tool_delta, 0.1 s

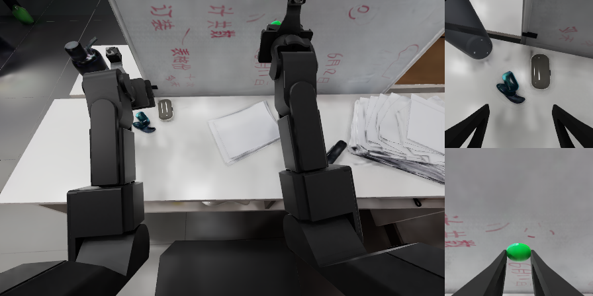R 128 268 478, -2 14 99, 100 1 2, 27. L -241 410 385, -12 82 55, 97 -1 23, 74. Base. Camera 557, 0 87 50, 100 0 0

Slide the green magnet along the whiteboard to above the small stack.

R496467512501499501473 L500500500500500500499 B500500500
